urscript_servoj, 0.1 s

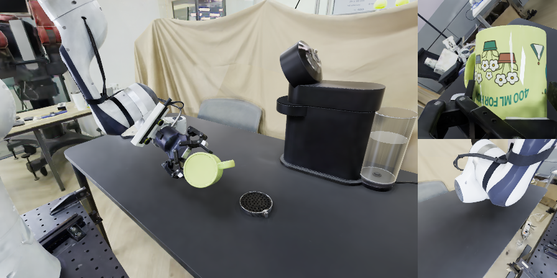R joints 49 34 -23 -131 -51 106 24, 419 -49 138, -3 -97 -26, -68 21 -70, 81. Camera 101 -439 446, 61 67 -42, 72 -69 -7
servoj([0.8551, 0.5907, -0.4065, -2.2781, -0.8973, 1.8422, 0.4109])
rq_move(11)

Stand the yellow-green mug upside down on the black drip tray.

servoj([0.7931, 0.6195, -0.4179, -2.2748, -1.0065, 1.9126, 0.1924])
rq_move(133)
